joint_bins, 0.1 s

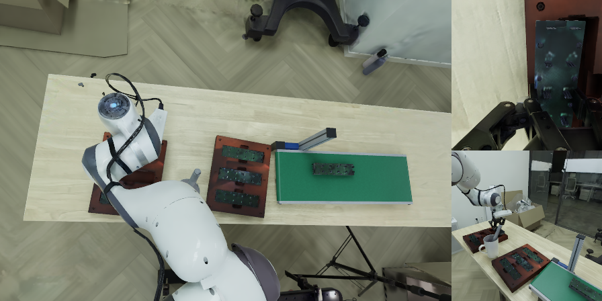R joints 22 66 7 -64 -9 130 -50, 675 338 53, -1 0 -100, -99 17 1, 40. Camera 454 204 1004, 20 -18 -96, -3 -98 18

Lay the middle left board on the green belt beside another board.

128 129 128 129 128 128 128 1
